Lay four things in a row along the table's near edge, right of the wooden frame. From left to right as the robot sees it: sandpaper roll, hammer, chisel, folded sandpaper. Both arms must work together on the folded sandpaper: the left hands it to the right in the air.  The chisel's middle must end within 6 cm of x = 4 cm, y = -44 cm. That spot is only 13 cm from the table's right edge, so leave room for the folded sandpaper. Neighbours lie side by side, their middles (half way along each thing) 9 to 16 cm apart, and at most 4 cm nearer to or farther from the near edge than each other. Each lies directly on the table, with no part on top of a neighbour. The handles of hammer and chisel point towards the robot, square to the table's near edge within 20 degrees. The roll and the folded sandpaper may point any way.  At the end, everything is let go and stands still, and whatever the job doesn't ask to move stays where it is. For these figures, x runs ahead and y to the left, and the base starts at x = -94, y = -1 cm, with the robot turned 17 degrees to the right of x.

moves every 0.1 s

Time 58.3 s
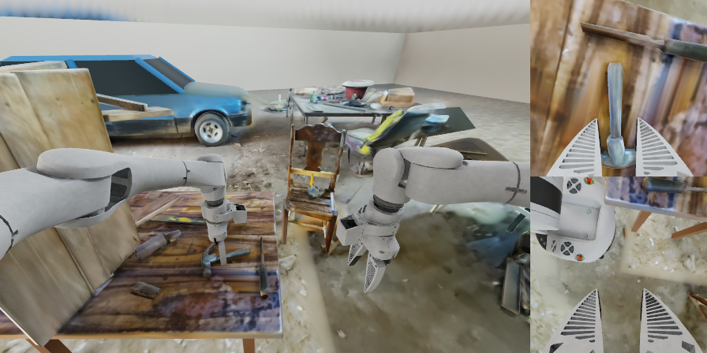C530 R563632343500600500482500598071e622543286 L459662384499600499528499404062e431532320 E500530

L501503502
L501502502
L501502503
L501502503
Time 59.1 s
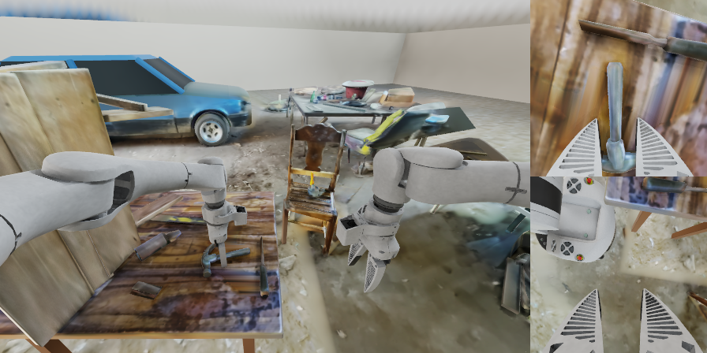C530 R563632343500600500482500598071e622543286 L459664384500600499528499404062e432533320 E500530

L500502502
L500502503
L500502503
L501502503
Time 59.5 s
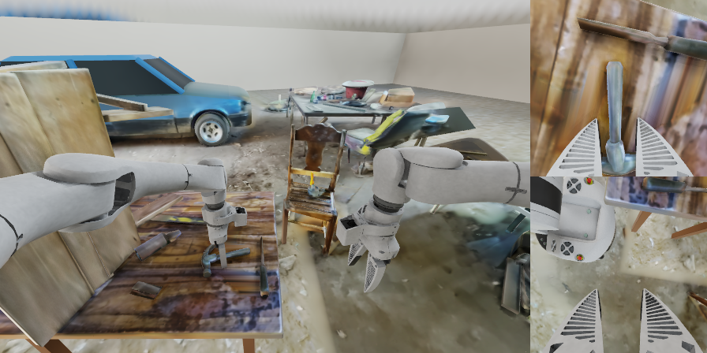C530 R563632343500600500482500598071e622543286 L459665384500600499528499404062e433534320 E500530

L500500500500500500500
hold
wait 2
L500496502
L499493504501501500500
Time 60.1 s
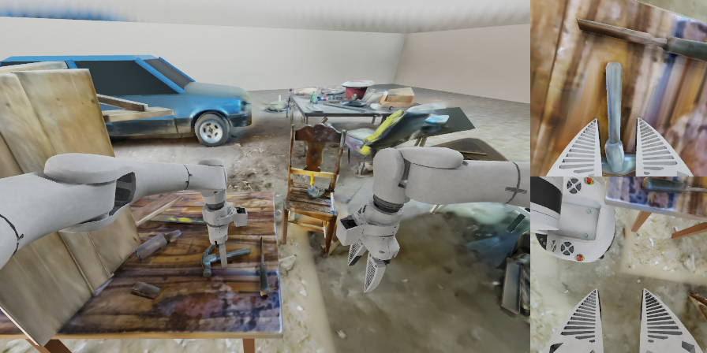C530 R563632343500600500482500598071e622543286 L460664384500600499528499404062e433534320 E500530

L499494505501501500460
L498497504501501500460
L499498502501501500460
L500498502501501500481
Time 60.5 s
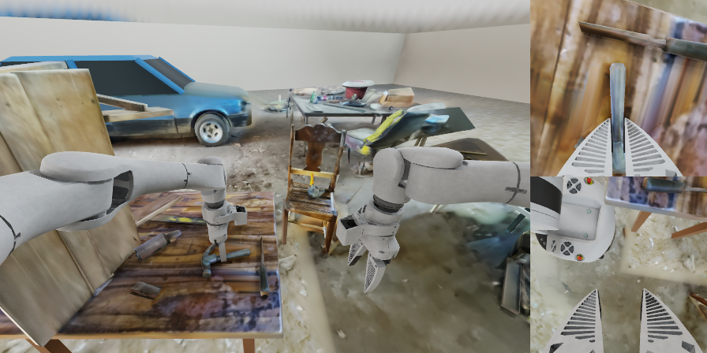C530 R563632343500600500482500598071e622543286 L459663384500600500528500404019e432533320 E500530

L499499503500500500481
L499499503500500500481
L501491501
L501483500
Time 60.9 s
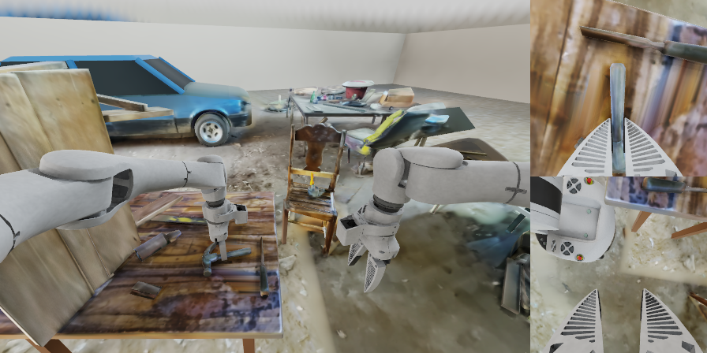C530 R563632343500600500482500598071e622543286 L460661384501600500527500404019e432532320 E500530

L497475501
L496471501
L497482500
L498494500
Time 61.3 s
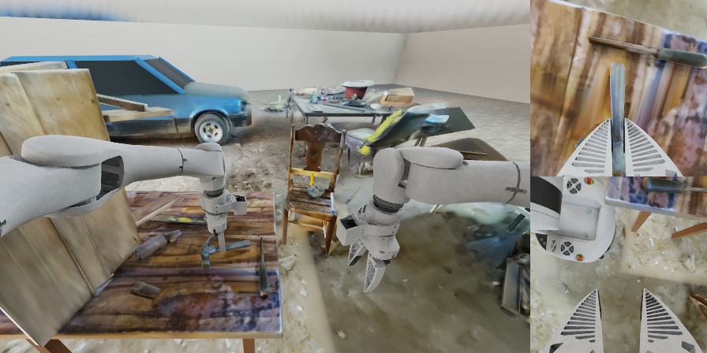C530 R563632343500600500482500598071e622543286 L460653385500600500526500404019e429527319 E500530

L498500498
L498500498
L498500499
hold
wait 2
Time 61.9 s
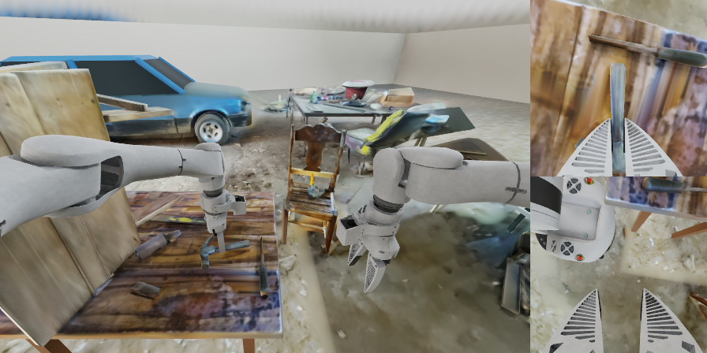C530 R563632343500600500482500598071e622543286 L459653385500600500527500404019e429527319 E500530

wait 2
L498499498500506500490
L496499496500511500490
L494498497501516500490
L493498497501518500490
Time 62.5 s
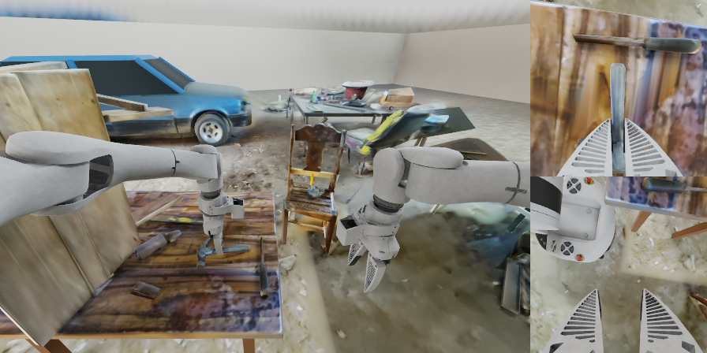C530 R563632343500600500482500598071e622543286 L457653382500600499511499401019e426525318 E500530

L493498496501519500490
L492498496501520500490
L492498496501520499490
L493498496501519499490
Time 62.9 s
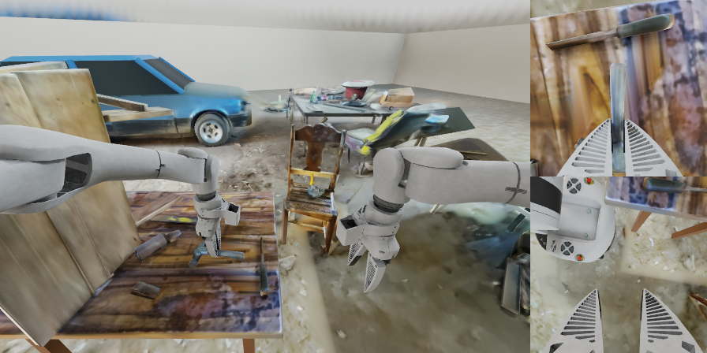C530 R563632343500600500482500598071e622543286 L454653380500600500484500401019e420523316 E500530

L493498495500519500490e494488496
L493498495500519500490e496488497
L497494499501519499490
L495496498502520499490
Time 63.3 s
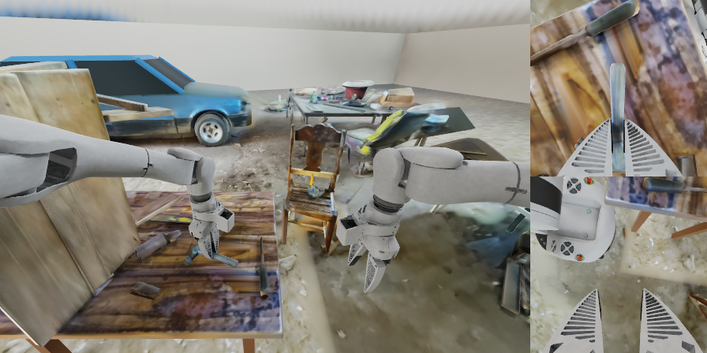C530 R563632343500600500482500598071e622543286 L451653377499600500459499409019e418519315 E500530

L493499495501520499490
L493499495500519499490
L493498495500519500490e498492498
L492498495501519500490e499491498
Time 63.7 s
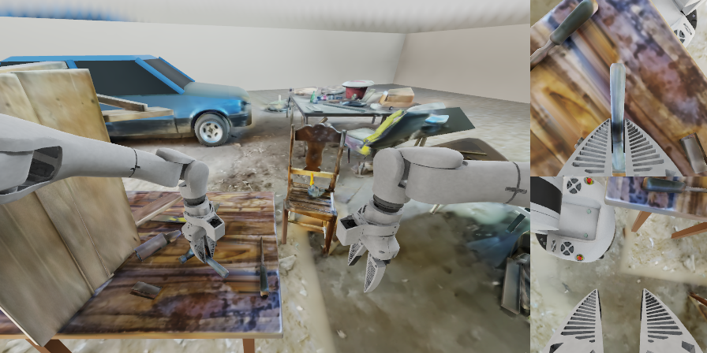C530 R563632343500600500482500598071e622543286 L448653374499600499436499423019e415518313 E500530

L495496498501519499490
L496497497501520499490
L492499495501519500490
L493499494500519500490
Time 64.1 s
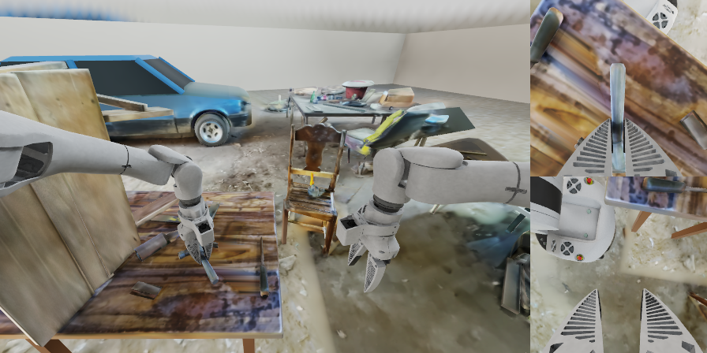C530 R563632343500600500482500598071e622543286 L445653372499600500418500443019e414516313 E500530

L494499493500519500490
L493499494500519500490
L493499493500519499490
L492499493500519499490
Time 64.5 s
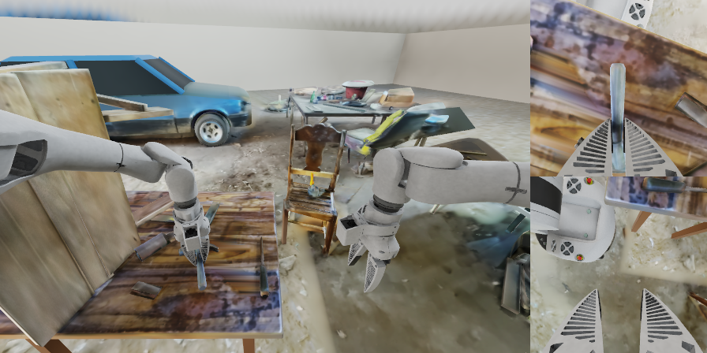C530 R563632343500600500482500598071e622543286 L442652370500600501406500467019e414515312 E500530

L492499492499519500490
L492499492499519500490
L493500492500519500490
L493500492500519500490
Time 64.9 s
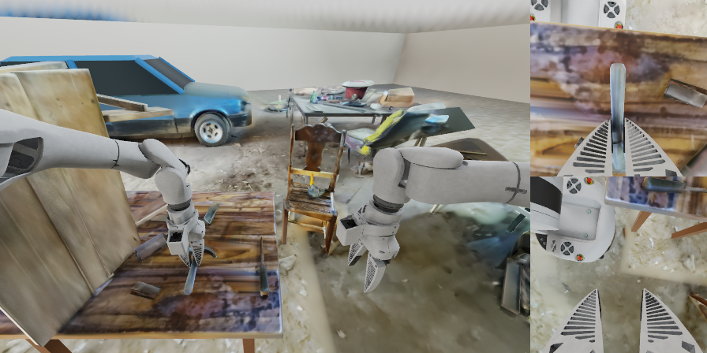C530 R563632343500600500482500598071e622543286 L439652368499600501400499493019e413515312 E500530

L495505492499515499490
L498510494499511499490
L497513494499508500490
L500514495499505500490
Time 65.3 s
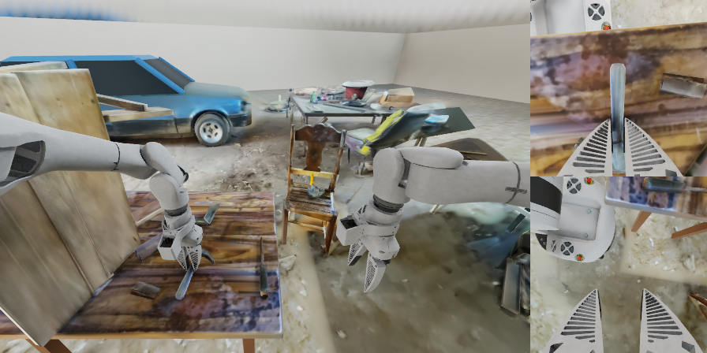C530 R563632343500600500482500598071e622543286 L437656366500600501400500507019e413516312 E500530

L501514497
L501513498
L501511499
L501510501
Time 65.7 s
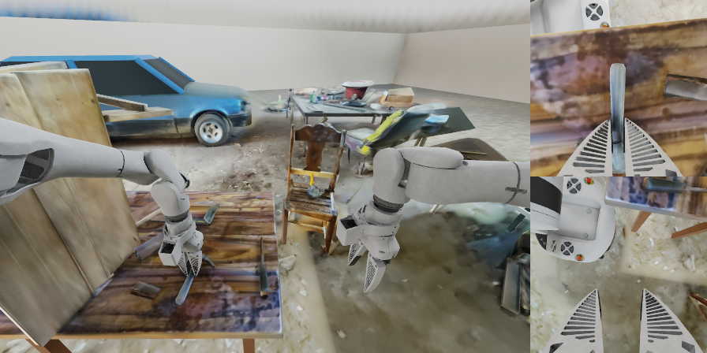C530 R563632343500600500482500598071e622543286 L437661365500600500400500508019e414519313 E500530

L501506501500500500530
L502502501500500500530
L502500500501500500524
hold
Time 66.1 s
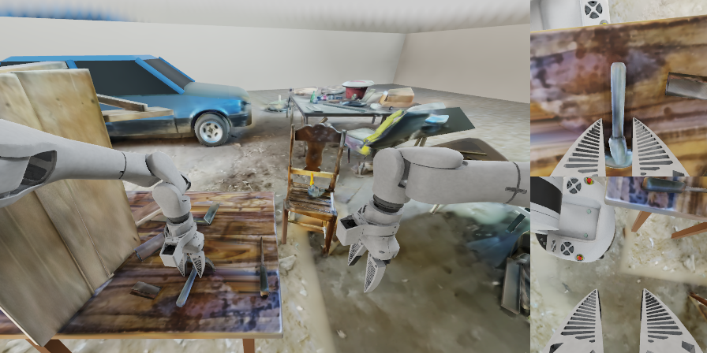C530 R563632343500600500482500598071e622543286 L437662366499600501400499508047e414519313 E500530

hold
hold
hold
L500494499
L501487499
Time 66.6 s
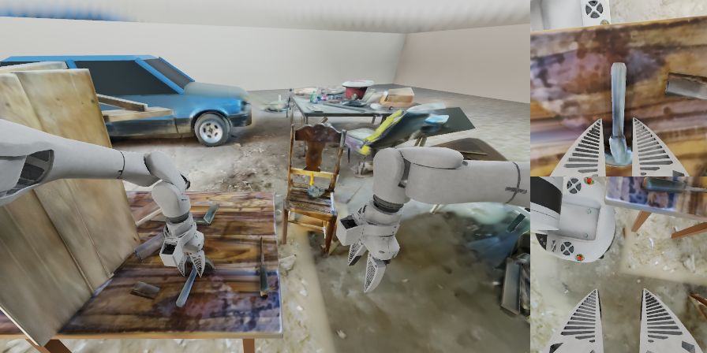C530 R563632343500600500482500598071e622543286 L437660366500600501400499508047e414518313 E500530

L502476499499501500518
L503468499499501500518
L512463501500501500509
L521461501
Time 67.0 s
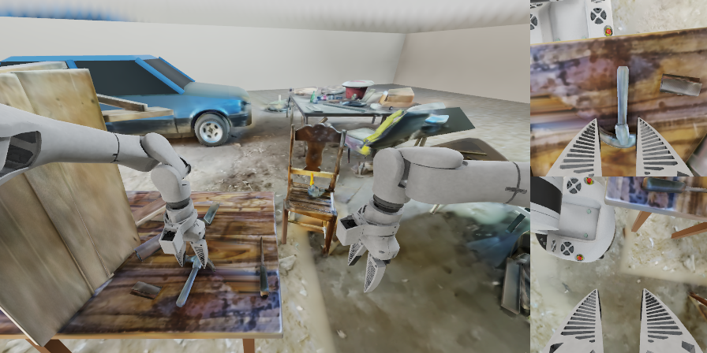C530 R563632343500600500482500598071e622543286 L441648366500600500400500508063e413512311 E500530

L521468501
L517474501
L509486499
L502496499
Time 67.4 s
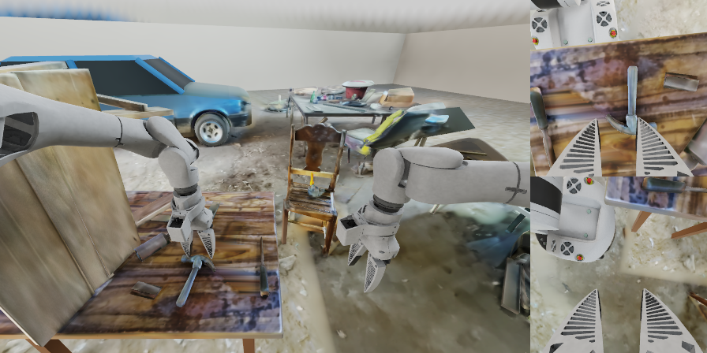C530 R563632343500600500482500598071e622543286 L447639366500600501400500508063e415507311 E500530

L499500498
L499501498
L499501498
L499501498
L499501498
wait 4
L509503506501500501500e505504504
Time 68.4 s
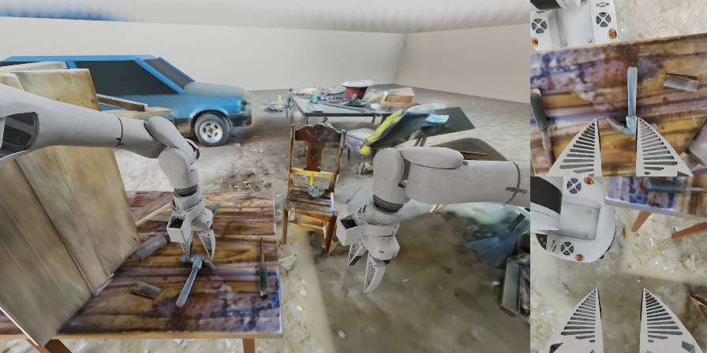C530 R563632343500600500482500598071e622543286 L447640366499600500400499509063e417508312 E500530

L534510520504498502500e520515513
L569521528505495501500e537530522
L594531517502493500500e549544524
L603536493498491498500e552551520
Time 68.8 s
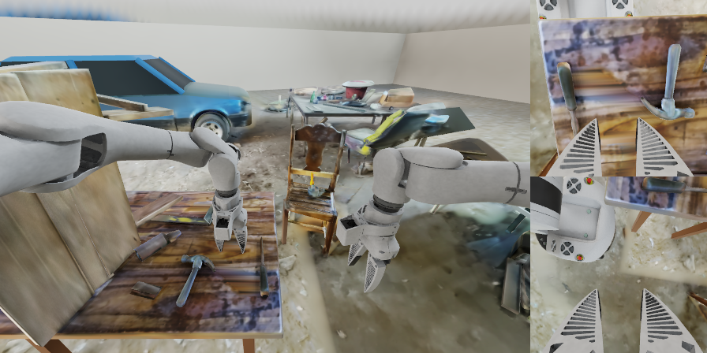C530 R563632343500600500482500598071e622543286 L475646376498600506400497502063e429518318 E500530

L592535474494491497500e545546512
L562525473494493498500e531533505
L527513485497496499500e514516502
L507504496
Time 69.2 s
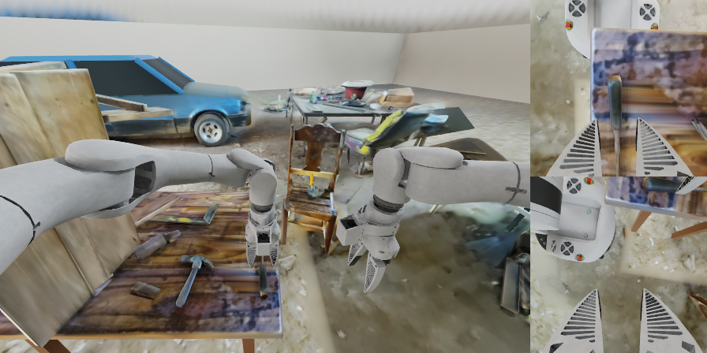C530 R563632343500600500482500598071e622543286 L496653368499600501400499495063e441529321 E500530

hold
hold
hold
hold
hold
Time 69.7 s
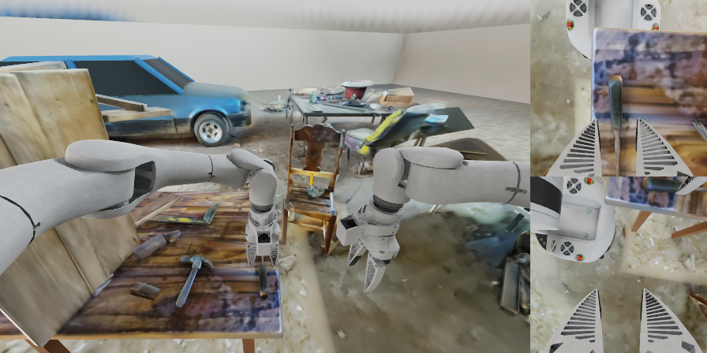C530 R563632343500600500482500598071e622543286 L496653368499600501400499494063e441530321 E500530

hold
L501506500
L502512501
L502515502499500499500
L500511501e513497501
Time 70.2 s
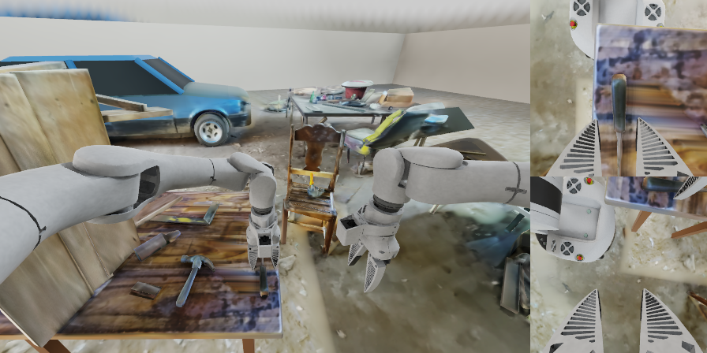C530 R563632343500600500482500598071e622543286 L497658368501600499400501493063e443531321 E500530

L498512499e513495501
L503507503
L502507502
L500508500
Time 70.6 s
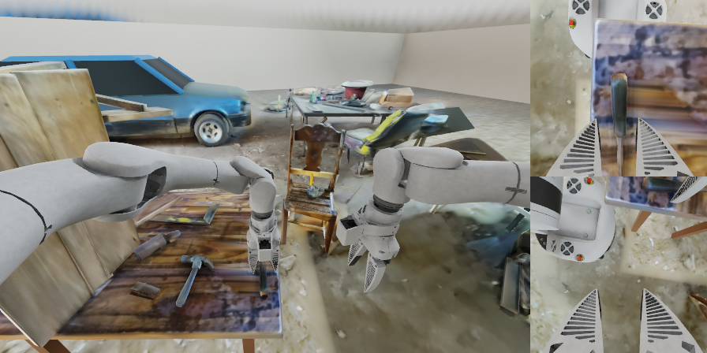C530 R563632343500600500482500598071e622543286 L497661369501600499400501493063e446531321 E500530

L498509499
L498506499500501501494
L498503500500501501494e505497500
L498501500501501501488
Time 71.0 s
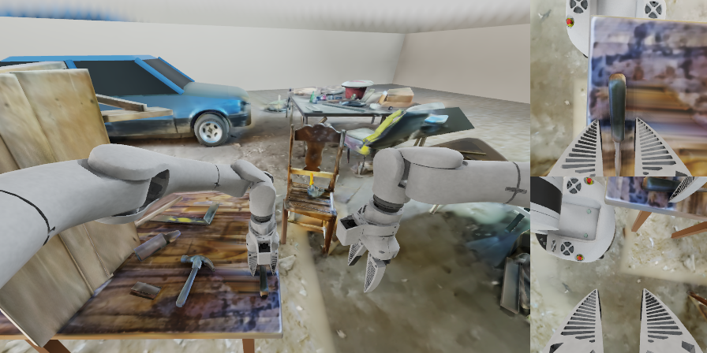C530 R563632343500600500482500598071e622543286 L497663368501600499400500493055e447532321 E500530

L501498501501501500488
L500499501500501500488
L498500501500501500488
L501500499500501500488
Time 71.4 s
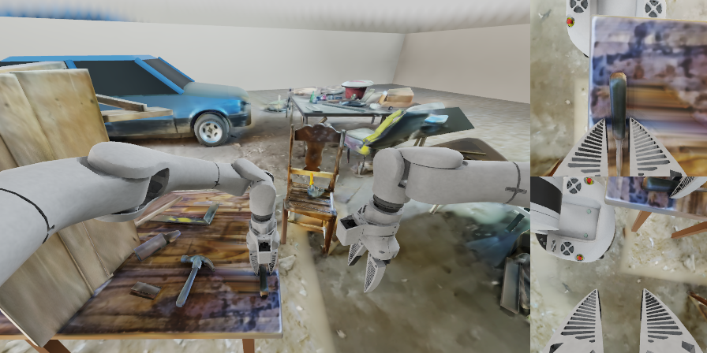C530 R563632343500600500482500598071e622543286 L497663369501600499400501493034e447531321 E500530

L500500499500501500488
L499500501500500501488
L499500501500500500488
L500500499500500500488
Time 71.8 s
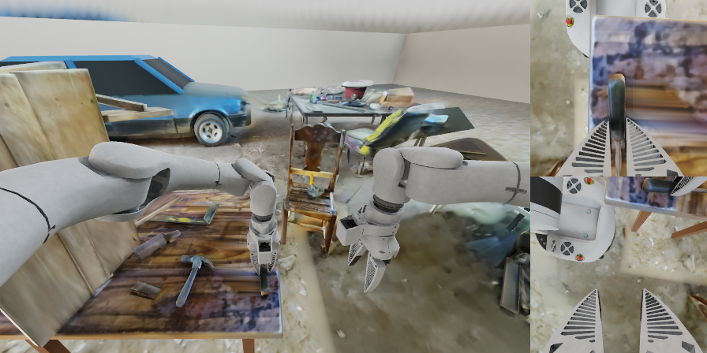C530 R563632343500600500482500598071e622543286 L497663369501600499400501494024e448531321 E500530

L500500499500500500494
L499500501500500500494
L499492501500500500494
L500484500500500500504
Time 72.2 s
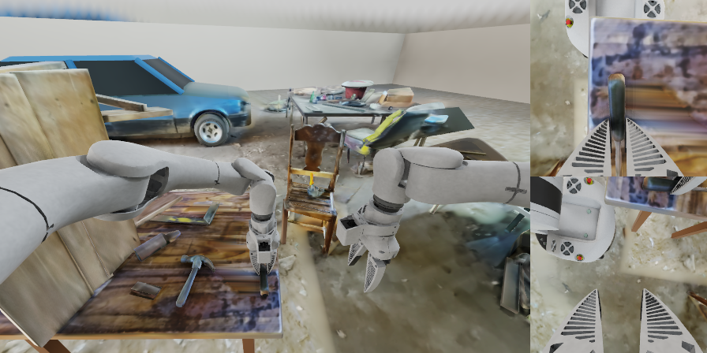C530 R563632343500600500482500598071e622543286 L497661368500600499400500494024e447530321 E500530

L501475500
L502470502
L501480503
L501492502e501490500
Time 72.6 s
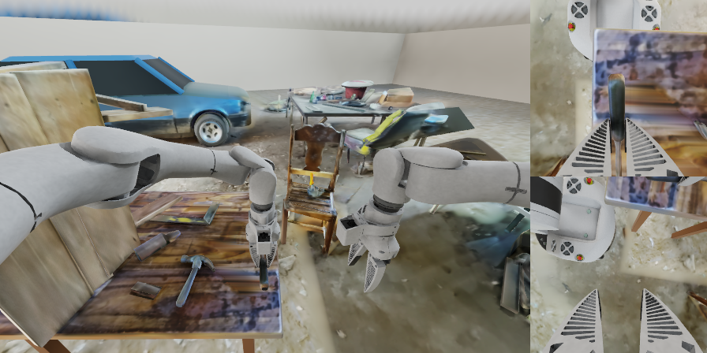C530 R563632343500600500482500598071e622543286 L496654368500600499400500494024e444525321 E500530

L501498501e503494500
L504497502
L504498500
L504499500
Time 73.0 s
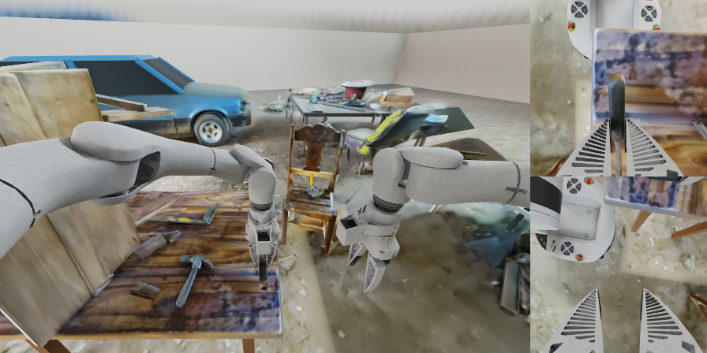C530 R563632343500600500482500598071e622543286 L496653369500600499400500494024e445524321 E500530

L502499500
hold
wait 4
L496501498e496499500
L483502494500501501500e483499499
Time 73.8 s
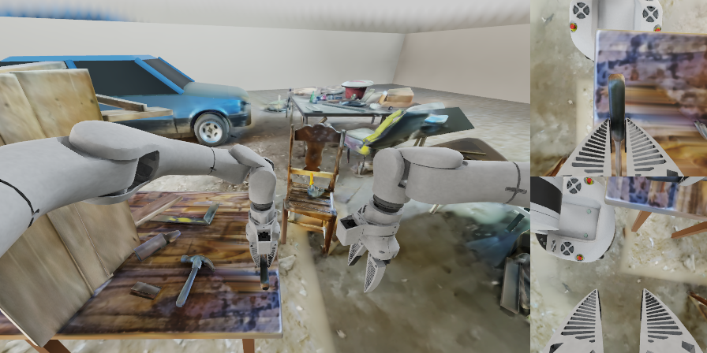C530 R563632343500600500482500598071e622543286 L496653368501600499400501494024e443524321 E500530

L466503489e468498497
L454502485500501502500e455497494
L450500481500502502500e449497489
L452498479500502501500e448497485
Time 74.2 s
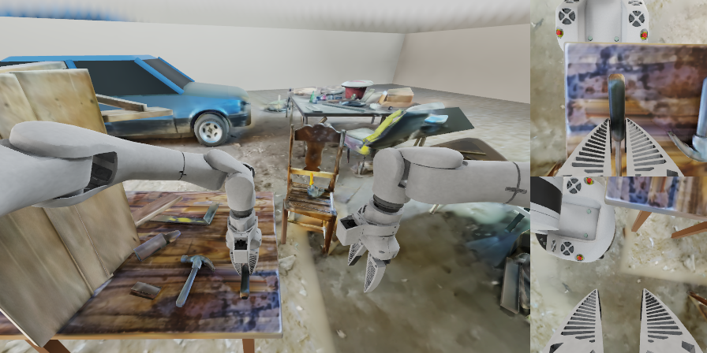C530 R563632343500600500482500598071e622543286 L480653360500600499400500497024e427523318 E500530

L459497479501502500500e452497483
L468496483e461497484
L479497490e476498488
L489499497e489499494
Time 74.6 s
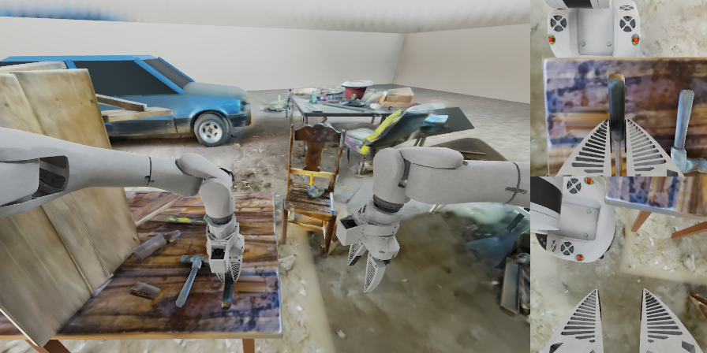C530 R563632343500600500482500598071e622543286 L470652354500600499400500498024e414522313 E500530

L495499501
L497500502
L497500502
L497500502
L497500502
L497500501
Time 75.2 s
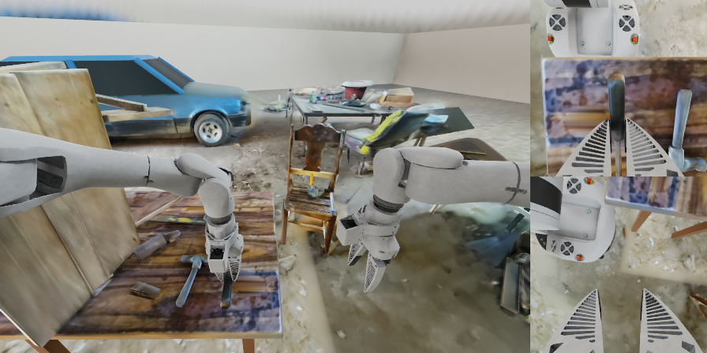C530 R563632343500600500482500598071e622543286 L470652354500600499400500498024e414522313 E500530

hold
hold
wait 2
L500506500501501500500
L500512500
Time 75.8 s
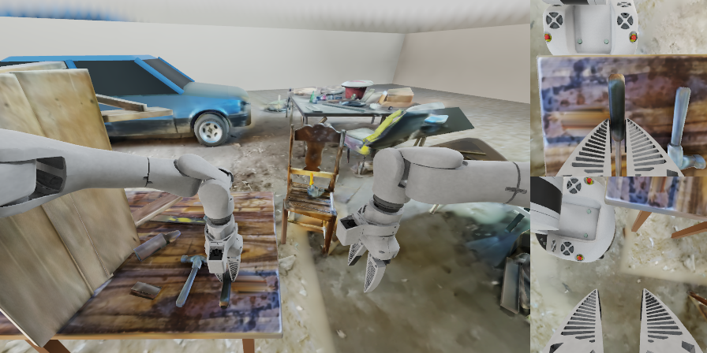C530 R563632343500600500482500598071e622543286 L469653355499600501400499499024e414523313 E500530

L502516498
L501513498
L501514498e508500504
L501516499e509500504
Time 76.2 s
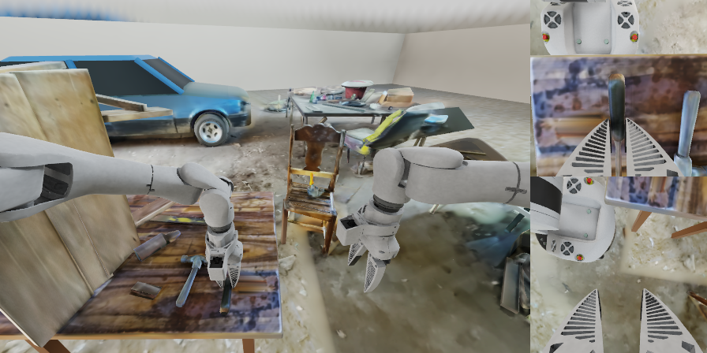C530 R563632343500600500482500598071e622543286 L469659354499600500400499499024e415524314 E500530

L502508503
L502507502
L501509500
L500507498500500499529
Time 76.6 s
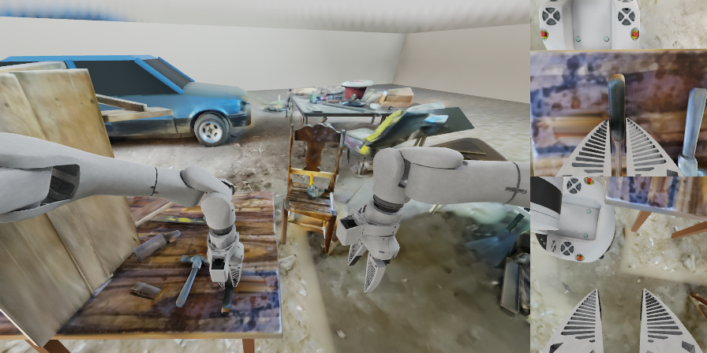C530 R563632343500600500482500598071e622543286 L470661355500600501400500499029e417525315 E500530

L500504498500500499529
L500502498499500500517
L500502498
L500502496
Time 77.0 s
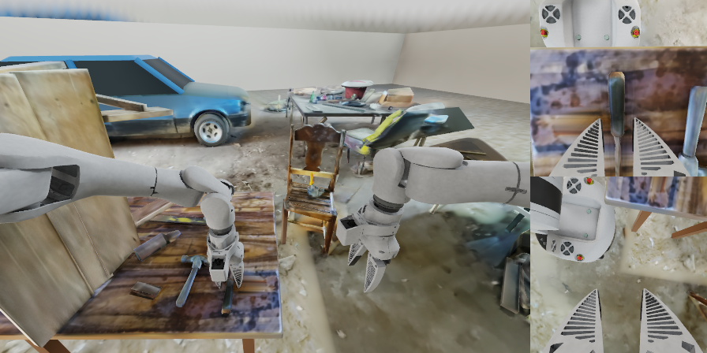C530 R563632343500600500482500598071e622543286 L469662356500600502400500499051e417525315 E500530

L501502495
L501502496
L501493497
L500484499
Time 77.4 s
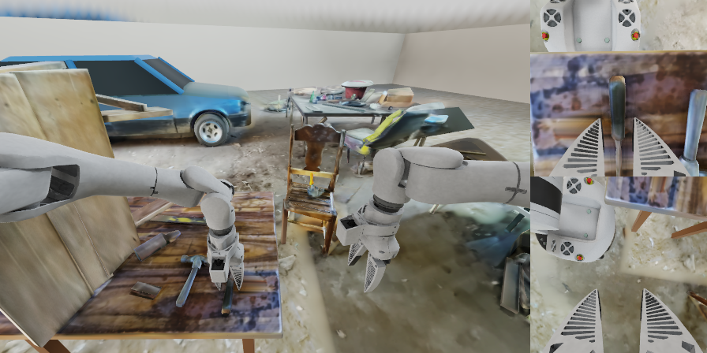C530 R563632343500600500482500598071e622543286 L470661354500600500400500499051e416524314 E500530

L497474501501496500522
L495468502503491500522
L492472505504486500511
L490479505504483500500e486480489
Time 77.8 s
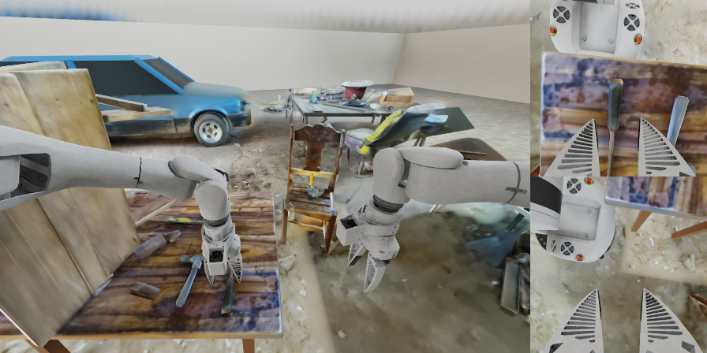C530 R563632343500600500482500598071e622543286 L467651353499600502401499486071e410519311 E500530

L489483505505482500500e489480490
L490481508506482500500
L490482506505481501500
L488484503504481502500
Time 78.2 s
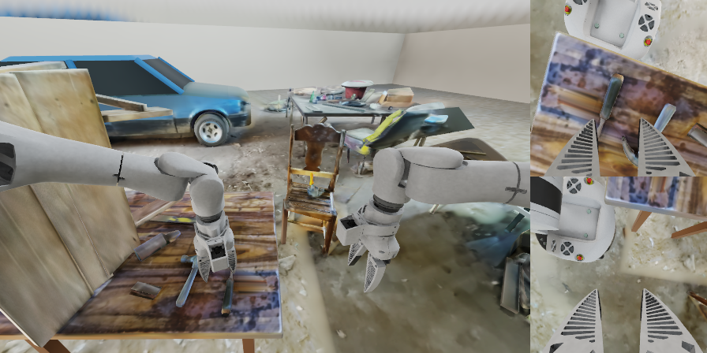C530 R563632343500600500482500598071e622543286 L463645354497600508408500461071e406513307 E500530

L489484502503482501500e497483494
L489484502503482501500e500480495
L491482508505485502500
L493486505504487502500
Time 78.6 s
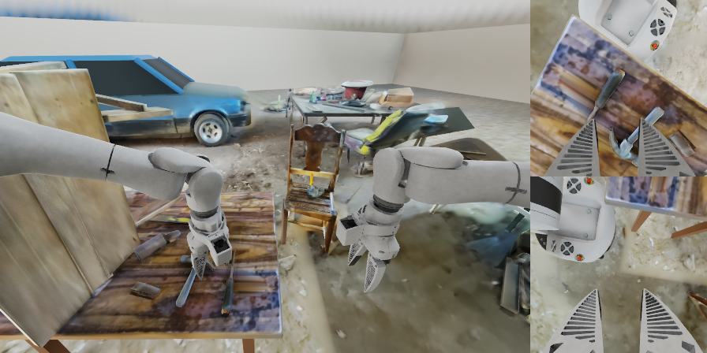C530 R563632343500600500482500598071e622543286 L459640354493599510419500441071e405508305 E500530

L495493502502493501500
L498496502e503492500
L499498502e504493500
L501496504
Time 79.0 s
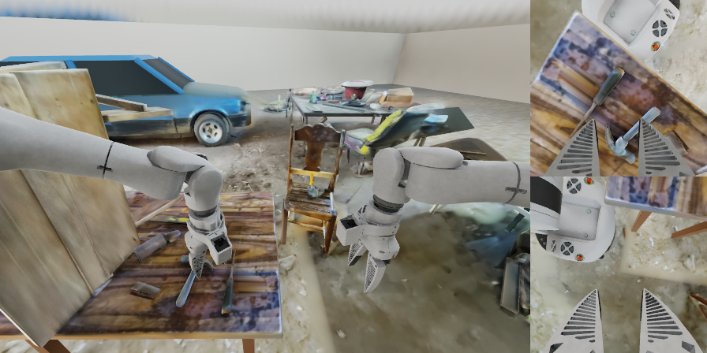C530 R563632343500600500482500598071e622543286 L458639354492599511421500438071e406506305 E500530

L501498503
hold
hold
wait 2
L491504503500495500500e498502499
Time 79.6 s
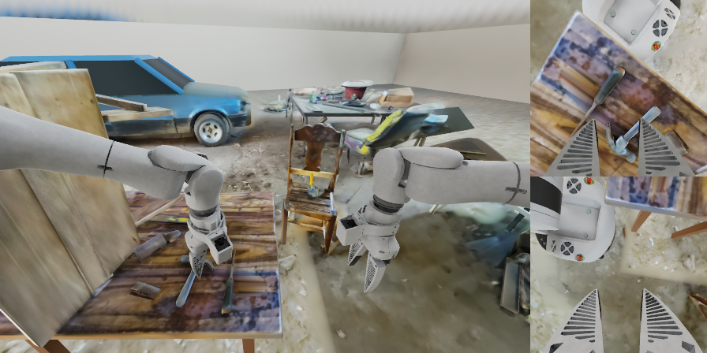C530 R563632343500600500482500598071e622543286 L458638354492599511422500437071e405507305 E500530

L466516506501483500500e491507496
L433531506502471502500e483513491
L408538502503463505500e478518487
L396539493503462507500e478519485
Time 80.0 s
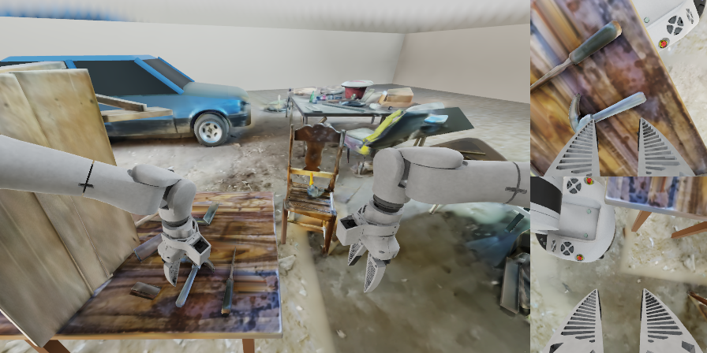C530 R563632343500600500482500598071e622543286 L430651356483598509454501411071e400511302 E500530

L403533483502467507500e480516485
L434520484502479506500e487511489
L472508492501491503500e494505495
L493502496
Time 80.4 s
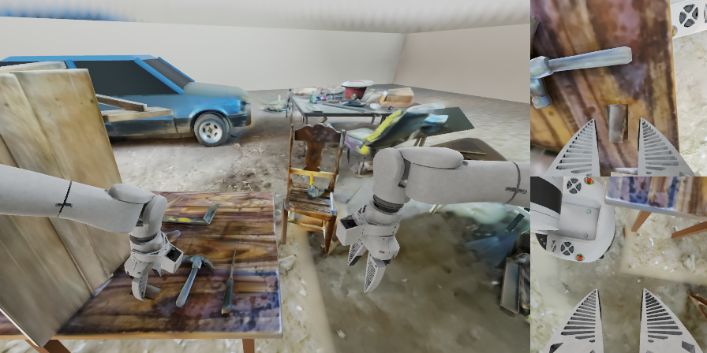C530 R563632343500600500482500598071e622543286 L408657352475597506477500403071e395515298 E500530

L498501498
L499501498
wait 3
L500502499
L500503499
L500503499
L501502500
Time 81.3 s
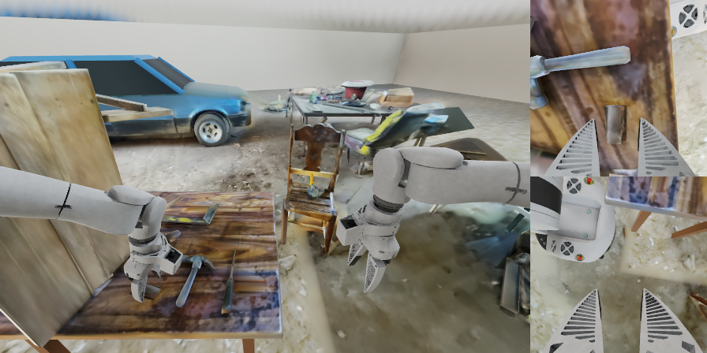C530 R563632343500600500482500598071e622543286 L407658351475597506478500402071e395516298 E500530

L501503501
L501503501
L502502501
L502502502
